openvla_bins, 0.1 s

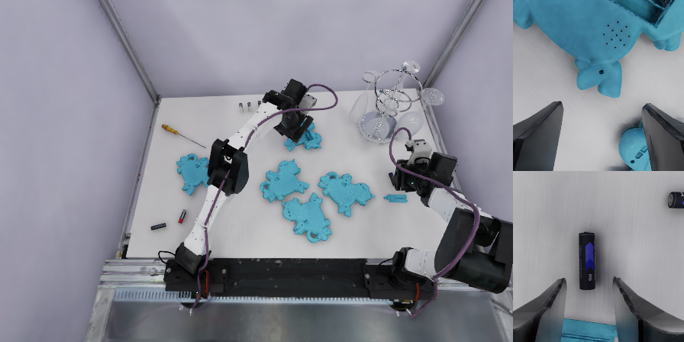R 484 23 963, -3 -32 95, 99 -11 -1, 35. L 123 -128 1043, 33 14 93, 76 55 -35, 60. Camera 934, -6 -49 -87

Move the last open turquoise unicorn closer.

128 128 128 128 128 128 104 128 128 128 128 128 128 178
